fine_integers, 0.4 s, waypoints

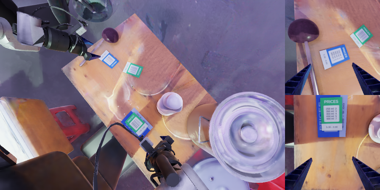R 245 -91 119, -3 25 -97, 100 10 -1, 96. L 335 498 109, 59 -24 -77, -16 -97 17, 97. Camera 306 74 761, 9 9 -99, 75 -66 1
24454,-9145,11926,-19694,-21726,-2469,9575,33503,49823,10911,27650,-1458,9392,9726

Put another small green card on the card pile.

25549,-17321,17933,-19655,-21738,-2612,9566,33511,49815,10931,27646,-1451,9394,9814
